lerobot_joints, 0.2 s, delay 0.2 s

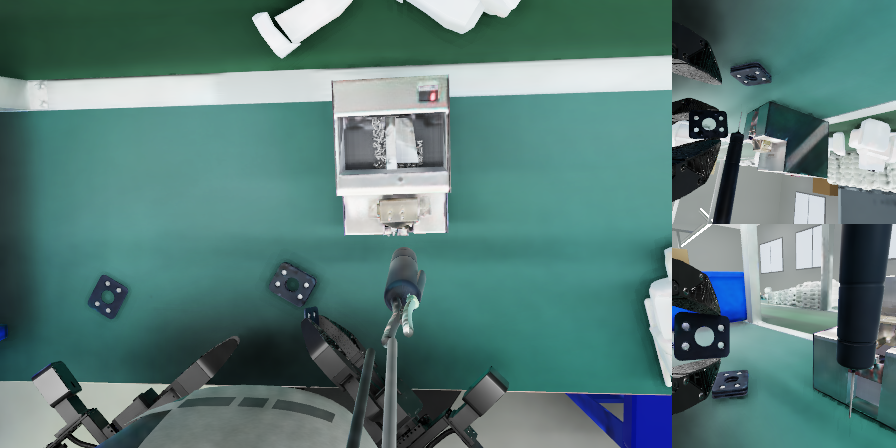R joints 67 -24 17 -118 -72 5 29, 84 -29 91, 68 67 -28, -19 -20 -96, 44. L joints 75 35 -7 -125 81 10 -28, 61 76 102, 61 -72 -34, 25 -22 94, 57. Camera 316 -147 853, -14 12 -98, -2 -99 -11
{"right_j1.pos": 66.6, "right_j2.pos": -24.2, "right_j3.pos": 17.2, "right_j4.pos": -118.3, "right_j5.pos": -71.9, "right_j6.pos": 4.7, "right_j7.pos": 29.4, "right_grip.pos": 48, "left_j1.pos": 75.0, "left_j2.pos": 34.6, "left_j3.pos": -7.5, "left_j4.pos": -124.6, "left_j5.pos": 81.4, "left_j6.pos": 10.0, "left_j7.pos": -27.6, "left_grip.pos": 61}

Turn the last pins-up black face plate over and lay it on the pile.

{"right_j1.pos": 62.7, "right_j2.pos": -29.1, "right_j3.pos": 17.1, "right_j4.pos": -118.4, "right_j5.pos": -48.7, "right_j6.pos": -0.7, "right_j7.pos": 27.1, "right_grip.pos": 35, "left_j1.pos": 84.4, "left_j2.pos": 39.8, "left_j3.pos": 6.7, "left_j4.pos": -130.9, "left_j5.pos": 63.7, "left_j6.pos": 5.7, "left_j7.pos": -20.1, "left_grip.pos": 62}
